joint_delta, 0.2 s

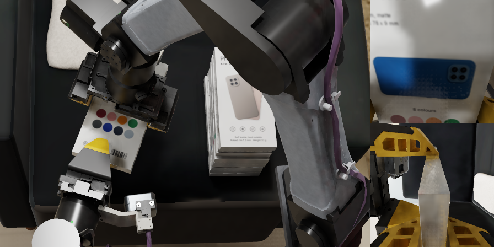R joints 126 188 133 53 57 91, -258 387 216, 37 93 -2, 1 -3 -100, 15. L joints 133 120 55 -22 -2 65, -227 443 225, -7 2 -100, 92 -38 -7, 85. Camera -276 10 1229, 13 37 -92, 99 -9 10

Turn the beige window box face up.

R499494495505499501492 L500500500500500500491
